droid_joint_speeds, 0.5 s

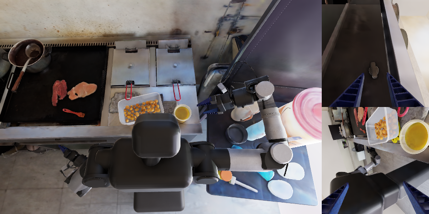R joints 9 -93 -27 -98 -156 92 -75, 251 -256 464, -1 87 -49, -10 -49 -87, 102. L joints 15 38 -35 -53 103 -77 11, 131 650 83, 52 85 2, -2 -1 100, 44. Camera -39 -37 1279, 35 -1 -94, -3 -100 0

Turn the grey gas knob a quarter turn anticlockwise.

[0.00, 0.00, 0.00, 0.00, 0.00, 0.00, 0.00, 0.00, -0.07, 0.00, -0.09, 0.06, 0.09, -0.07, 0.03, 0.56]
